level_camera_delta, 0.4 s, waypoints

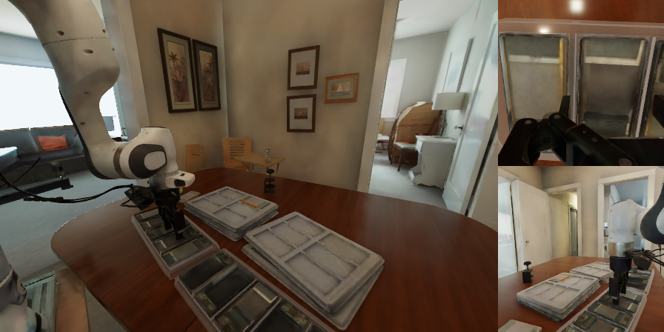R -255 400 571, 4 100 -4, -70 5 71, 82. Camera 438, 0 29 96, 100 2 0

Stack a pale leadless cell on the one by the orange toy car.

R567469553498452499505
